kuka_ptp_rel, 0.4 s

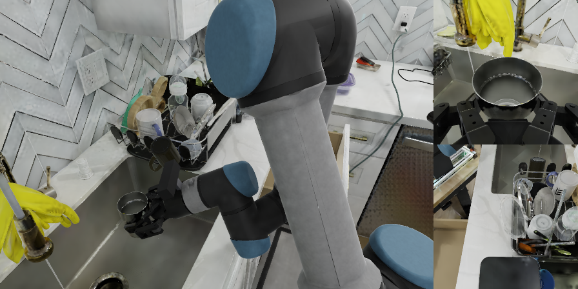R joints -174 -56 145 -229 -47 -31, 409 349 103, 48 74 -47, 84 -54 1, 61. Camera -83 405 652, 70 -40 -60, -50 -87 0

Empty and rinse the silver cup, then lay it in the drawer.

PTP_REL {A1 1.04, A2 0.90, A3 -0.47, A4 -1.04, A5 -0.52, A6 -26.95}
GRIP(20.7)
